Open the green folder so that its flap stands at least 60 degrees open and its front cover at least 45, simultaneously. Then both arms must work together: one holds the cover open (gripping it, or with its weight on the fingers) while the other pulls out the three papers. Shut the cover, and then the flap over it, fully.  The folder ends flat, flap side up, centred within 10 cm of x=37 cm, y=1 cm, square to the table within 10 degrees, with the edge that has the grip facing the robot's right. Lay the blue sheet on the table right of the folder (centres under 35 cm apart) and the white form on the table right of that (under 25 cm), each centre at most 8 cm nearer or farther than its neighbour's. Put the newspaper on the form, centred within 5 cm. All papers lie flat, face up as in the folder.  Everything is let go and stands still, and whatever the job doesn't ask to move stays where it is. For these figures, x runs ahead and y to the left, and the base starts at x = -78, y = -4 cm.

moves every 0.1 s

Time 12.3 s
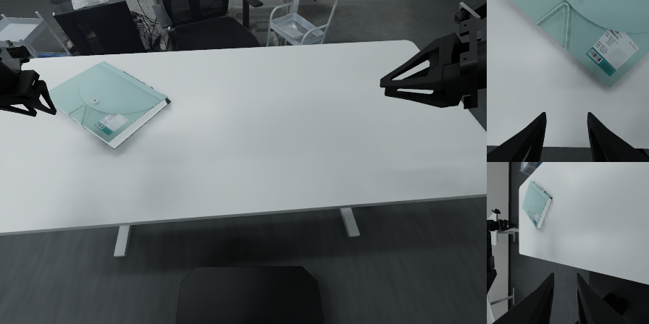C560 R559560320432564536570571506023e626576256 L382601344499600510599499511044e382550260

B521499499
B521499499
B521499500
B521499500
B521499499
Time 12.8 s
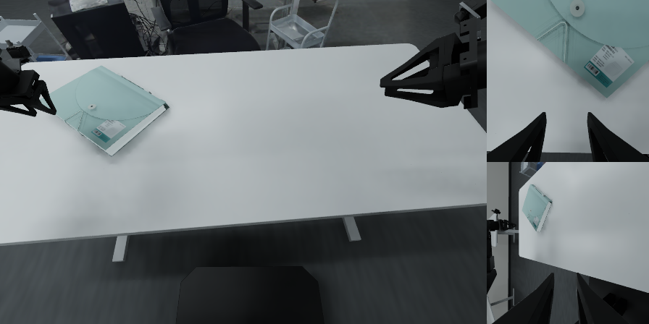C560 R557560315432564536570571506023e624576251 L380600339499600510599499511044e380550255

B520499499
B520499500
B520498500
B521498499
B521498499
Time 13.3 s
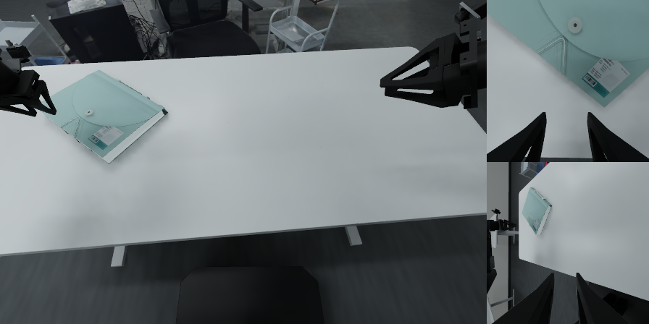C559 R554561321432564536570571506023e621577257 L377601345499600510599499511044e377551261

B521498499
B521499499
B521499499
B521499499
B520499500
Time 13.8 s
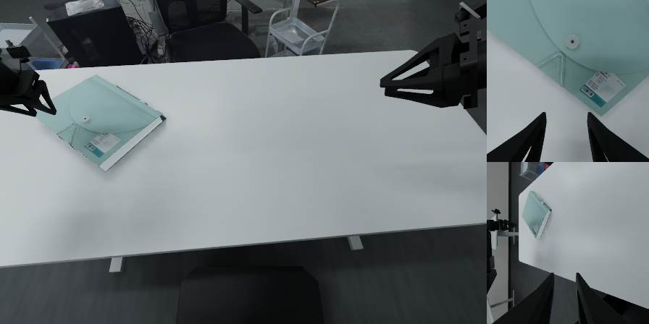C560 R559563319432564536570571506023e626579255 L382604342499600510599499511044e382553258

B520499500
B520499499
B520498499
B521498500
B521498499
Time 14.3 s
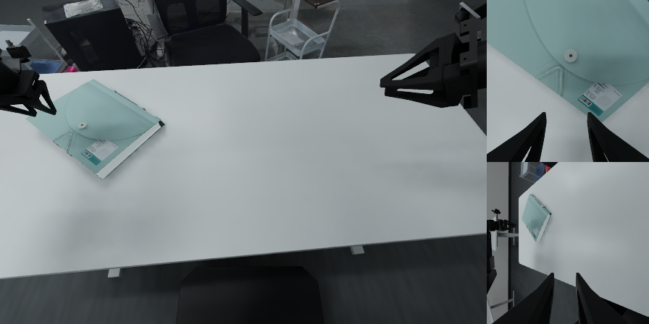C561 R553556318432564537570571506023e620572254 L377597343499600510599499511044e376546259

B521499499
B521499499
B521499499
B521499500
B521499500
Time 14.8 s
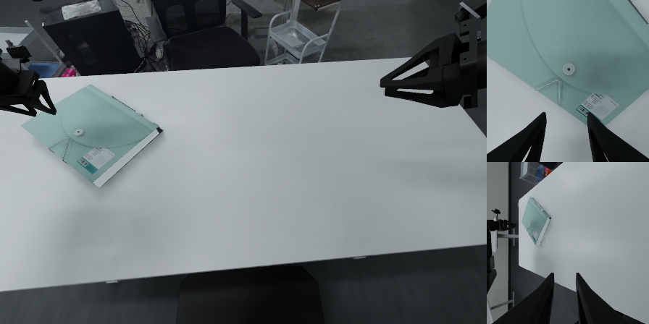C560 R556560319432564536570571506023e623576255 L380600342499600510599499511044e380550258

B520499499
B515498499
B510498500
B506498500
hold
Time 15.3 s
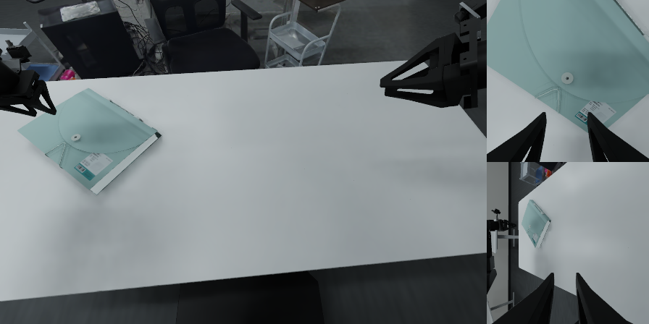C560 R554559319432564535570571507023e622575256 L378600340499600510599499513044e378549256

hold
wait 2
L500506500
L500512501
L499528502
L502545502e507504511
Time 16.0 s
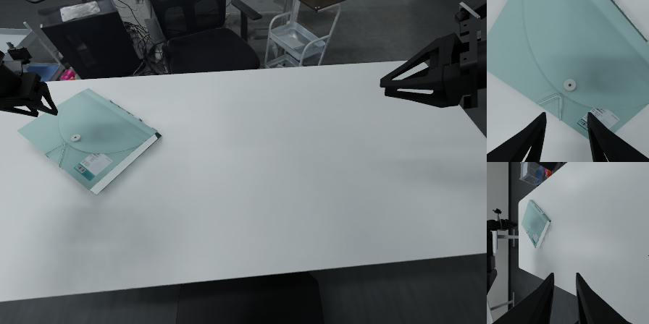C559 R556559319432564537570571506023e622575255 L378605346500599513599499511044e379550261

L505555499496500499500e509507513
L500551497496500501500
L499533502
L500523498
L499514497
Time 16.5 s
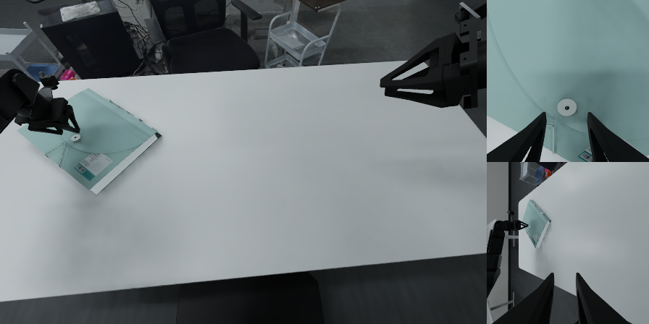C559 R556559319432564537570571506023e622575255 L379621346500599511599499511044e382553265

L501508497
L502505498
L503504499
L503504499
L503504499
L503504499
L501502499
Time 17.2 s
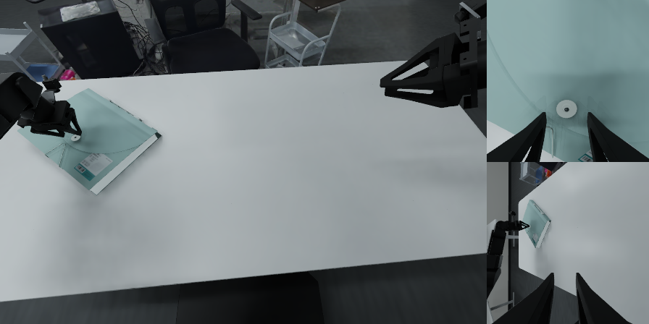C559 R556559319432564537570571506023e622575255 L379623346500600510599499511044e383554265

hold
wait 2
L499503500
L500508501
L500510501
L501509501
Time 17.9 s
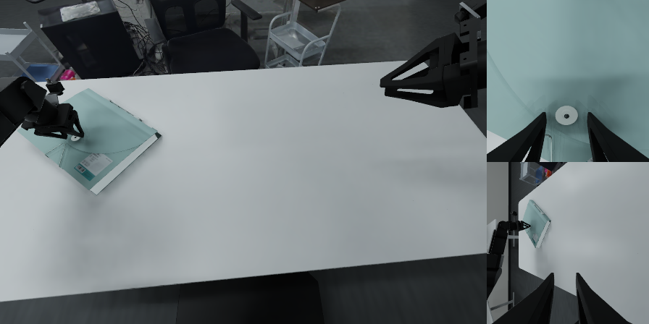C559 R556559319432564537570571506023e622575255 L379626346500600510599499511044e384555266

L500508501
L499506501
L500505500
L501503499
L501501499
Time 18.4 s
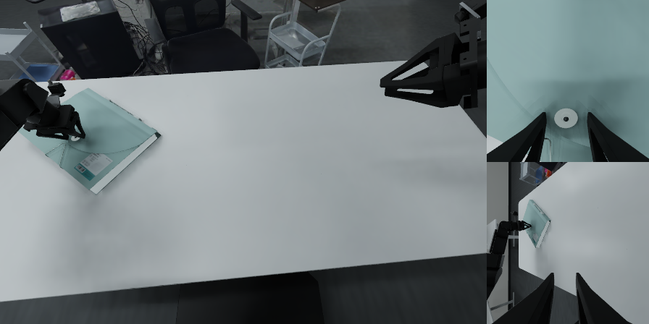C559 R556559319432564537570571506023e622575255 L379627346500599510599499511044e384555267

hold
L501500499499500500495
L501499500499500500495
L502500500500500500490
L502501500500500500490
L503501499500501499490
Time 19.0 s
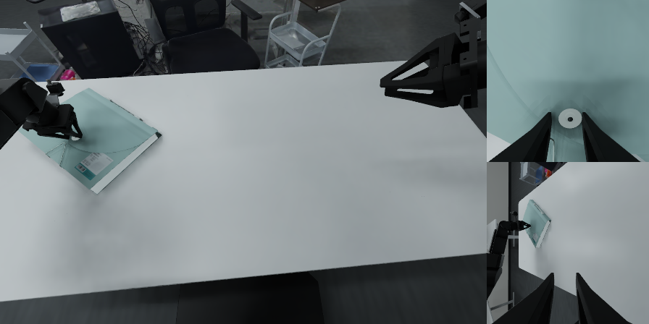C559 R556559319432564537570571506023e622575255 L378627347499599510599500512031e384555267

L503501499499501499490
L502501499499500500490
L501501499500500500490
L502501499500500500490
L502501499500500500495
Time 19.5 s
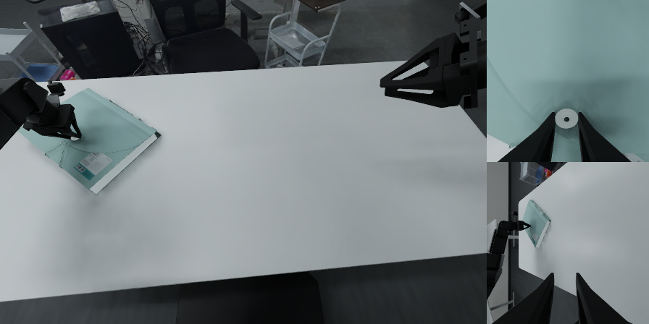C559 R556559319432564537570571506023e622575255 L379627347499599510599500511024e384555267

L502501499500500500495
L502501499499500500495
L501501499499500499505
hold
hold
L500500500
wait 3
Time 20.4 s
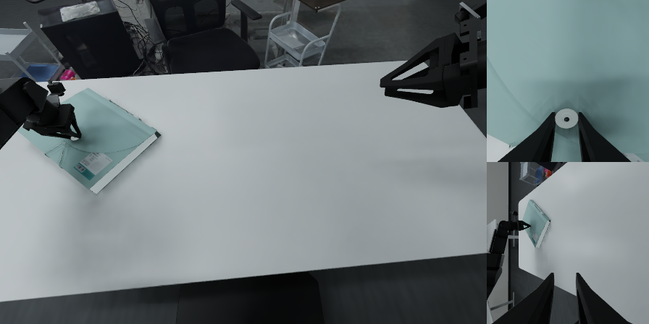C559 R556559319432564537570571506023e622575255 L379627347500600510599499511024e384555267

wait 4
L505496499501502500500
L510493498501503501500
L523493494500508501500
L534494493501514500500
L547494492502518500500
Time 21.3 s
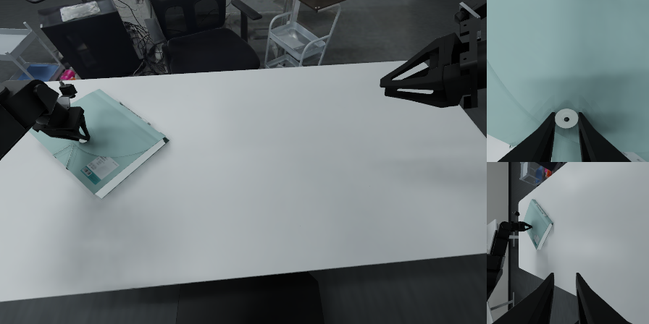C559 R556559319432564537570571506023e622575255 L387627344501600508600499502024e384556265

L554494490501520500500
L559494489501522500500
L560493490502522500500e499498500
L561494490502522500500e501498503
L561494489502522500500
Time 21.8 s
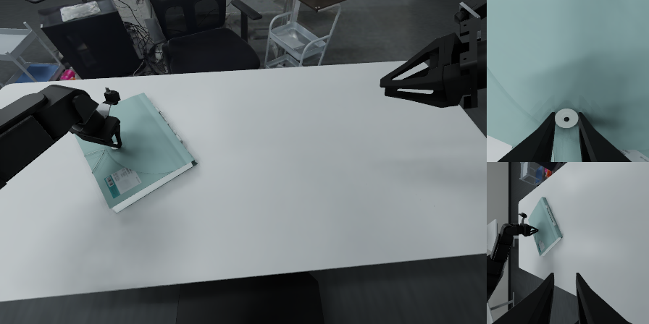C559 R556559319432564537570571506023e622575255 L412627338502600507596500471024e384558264

L561494490502521500500
L566494490502522498500
L567494489502523498500
L564494488502522499500e512502517
L564494488502521498500e514501521
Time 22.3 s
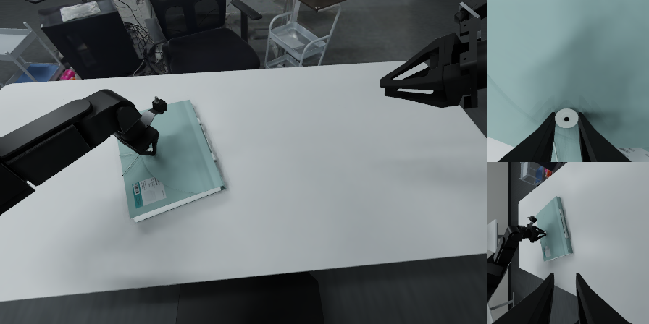C559 R556559319432564537570571506023e622575255 L439627333503600506582501442024e389561269

L564496486501522498500
L563494488501521498500
L560494489501520498500
L545494491502515498500e515497520
L530495494502510499500e509491516
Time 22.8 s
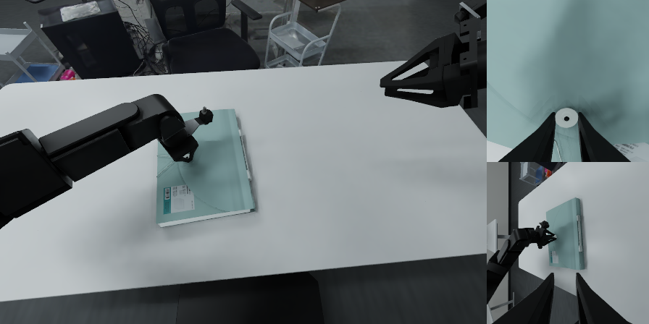C559 R556559319432564537570571506023e622575255 L462627329507600505564499423024e398563278

L512496495501506500500
L507495498501503499500
L505495498
L505495498
L505495498
L505495498
L504495499
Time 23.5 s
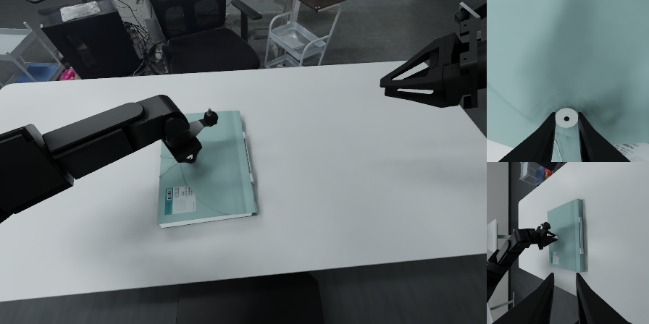C559 R556559319432564537570571506023e622575255 L464627328506600505560500420024e399562280

L503495500
L501496501
L500497501
hold
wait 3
L500499501500503500500
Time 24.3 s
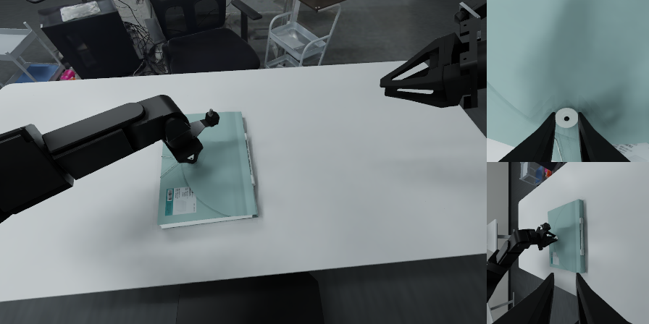C559 R556559319432564537570571506023e622575255 L466626327507600505559500419024e399561281

L500499501500506500500
L500492502500505506500
L501483505500503512500e510479523
L509475505500502517500e520475534
L515470504500503521500
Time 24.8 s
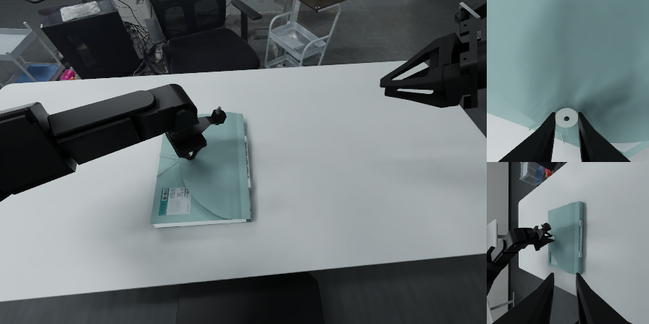C559 R556559319432564537570571506023e622575255 L465621327492600502555506416024e402555287

L521472502500503520500
L519472503500504520500e555422558
L512479505502505517500
L507486505502504512500
L503497501500501504514
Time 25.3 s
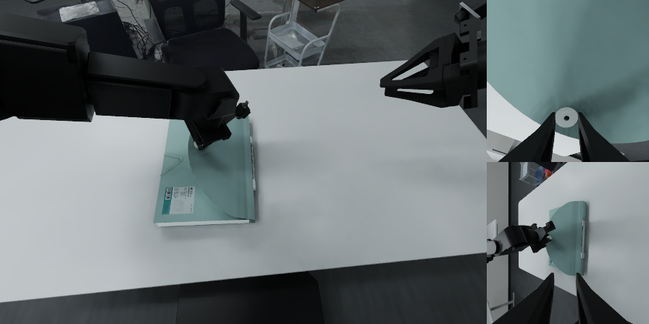C559 R556559319432564537570571506023e622575255 L473609327465594501549519415025e421530308

L499500501500501503513e508490505
L498500503501500502509e504495502
L499499503
L500499504
L500499503
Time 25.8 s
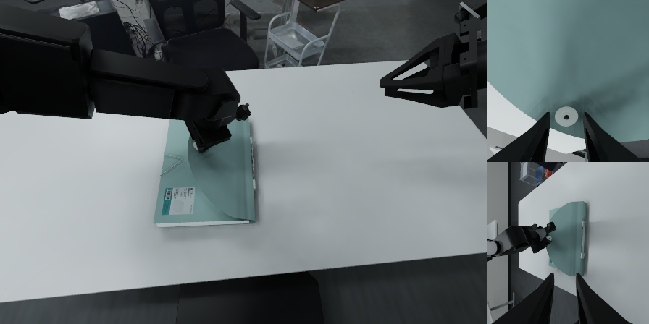C559 R556559319432564537570571506023e622575255 L473610327463593501548520415035e422527308

L498492502502500497500
L495486502503499494500
L483480499504499489500e468474487
L471479498506499485500e454469478
L454487495508499483495
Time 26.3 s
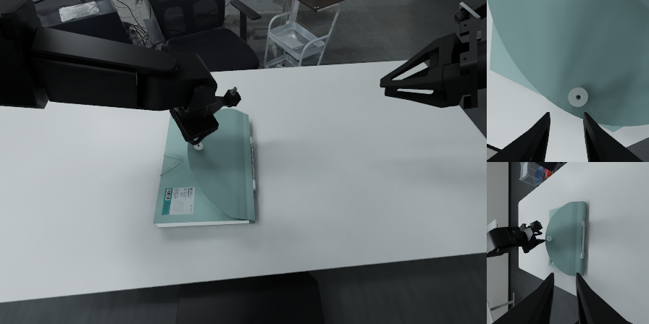C559 R556559319432564537570571506023e622575255 L469602328482598511551518416035e411521303

L448503489507499479495
L452525486506498477490
L463538488507497477490
L483546489505498480490
L492547494505497482491
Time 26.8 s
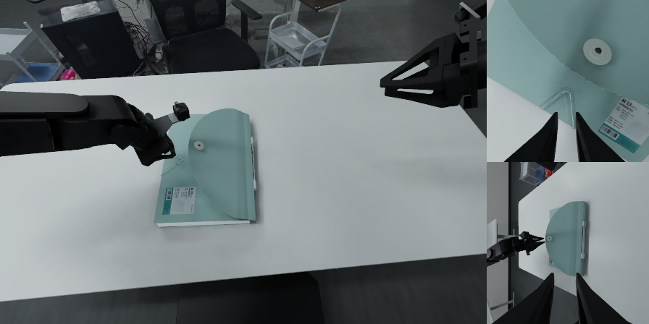C559 R556559319432564537570571506023e622575255 L457615324525594525555507417017e387527283

L503537501505497484494
L508528501504497486500e499528492
L517511503505497488500e500522494
L522500503504497489500
L525481503504500492500
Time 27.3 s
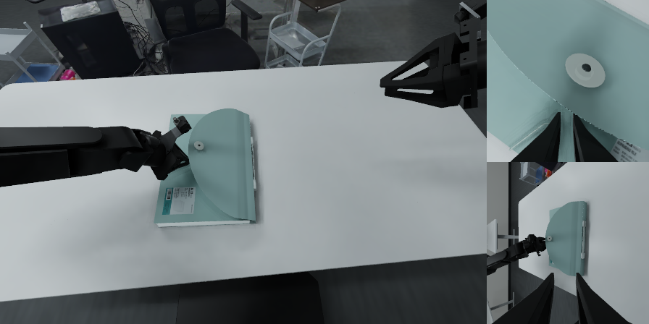C559 R556559319432564537570571506023e622575255 L465622324545583534558501419013e387537280

L523469502503500494500
L529460498503501493500
L533455501505501493500
L541457500506501492500e505505505
L550461498506502491500e512512510
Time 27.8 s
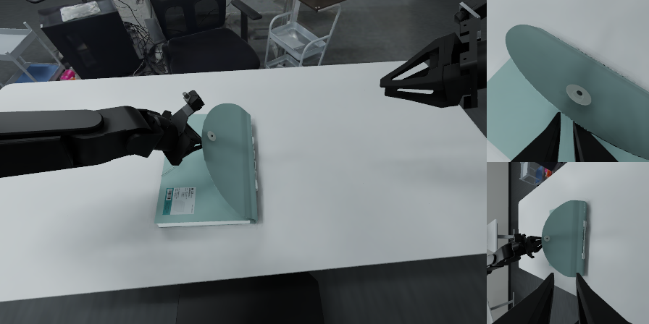C559 R556559319432564537570571506023e622575255 L479604327552575541560502420013e389536283

L557468495505502490500
L556475492504503491500
L558484494507504495500
L558490496509504499500
L559501494508505502500
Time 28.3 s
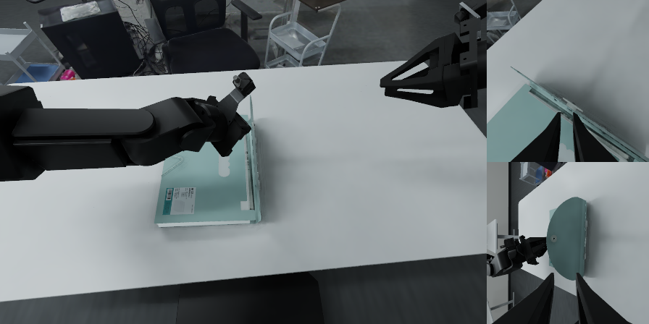C559 R556559319432564537570571506023e622575255 L506593327559564549558510419013e404544294

L555509494509504505500e553526525
L538512497506502506500e541522516
L524515500501500504500
L503511500503498505516
L491510496505498506516
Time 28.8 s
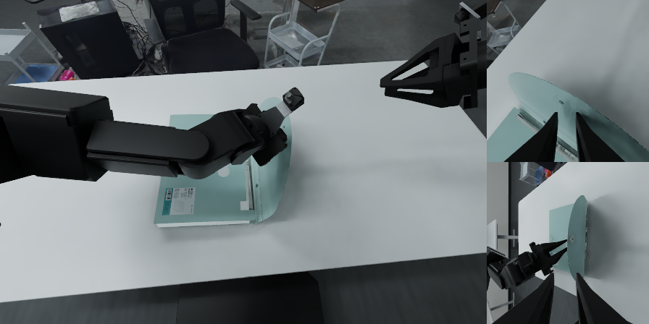C559 R556559319432564537570571506023e622575255 L520596325555563555554523419023e420551302

L484509478509502509509
L479508465513503512500
L475511450513504515500
L471511449515505517500
L475516448514505518500e499527487
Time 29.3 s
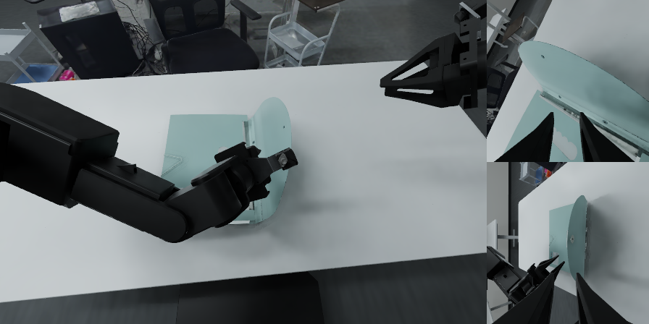C559 R556559319432564537570571506023e622575255 L510598311544556571544555429027e423552303

L479520451514504518500e493542475
L484531452508497518500
L486534457507493522500
L500535460507495522500e484589405
L499543462504489520500
